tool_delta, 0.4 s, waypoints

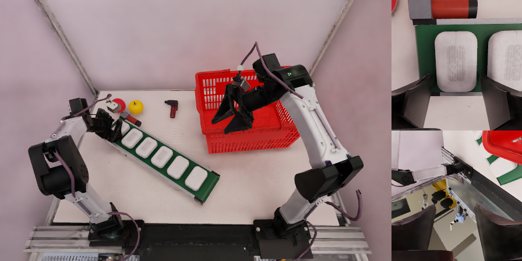R 67 526 382, -81 59 0, 59 80 2, 63. L -378 781 535, 37 74 56, 83 1 -56, 74. Camera 872, -2 83 56, 100 2 0

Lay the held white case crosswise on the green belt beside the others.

R500500500500500500499 L512500485500499500501
